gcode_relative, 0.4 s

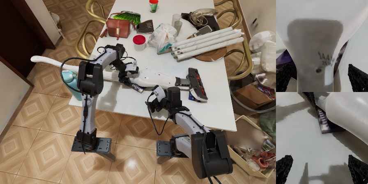R 266 -96 74, 57 58 -58, 72 -70 0, 94. L 418 40 58, -11 -53 -84, -99 12 6, 94. Camera -138 -39 838, 50 3 -86, 5 -100 -1

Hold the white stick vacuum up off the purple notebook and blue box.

T2 G91 G1 X-0.5 Y-3.2 Z-12.4 A-0.2 B-0.1 C0.1 S94.0
